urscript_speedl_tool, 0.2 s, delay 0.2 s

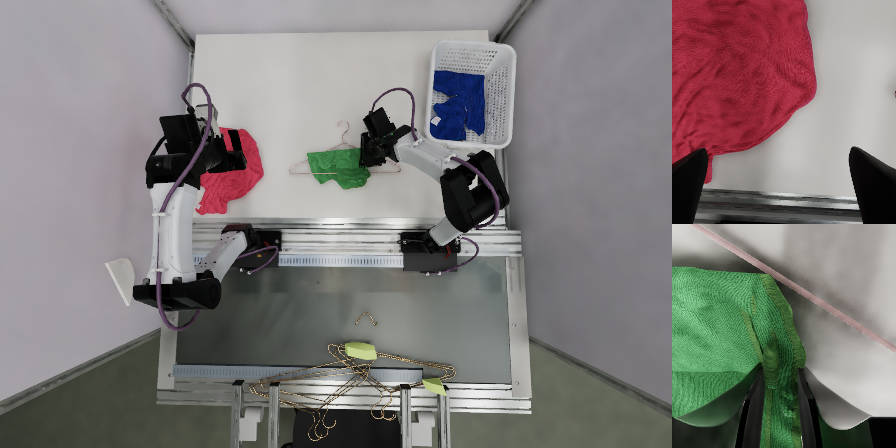R 75 834 282, -30 93 23, 95 29 5, 18. L -329 677 240, -4 85 52, 100 0 8, 84. Camera 853, -3 100 8, 100 3 0

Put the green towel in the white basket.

speedl(in_tool([0.081, -0.056, -0.112, 0.07, 1.03, -0.30]), a=5) # right
rq_move(255) # right
speedl(in_tool([0.000, 0.000, 0.000, 0.00, 0.00, 0.00]), a=5) # left
rq_move(0) # left
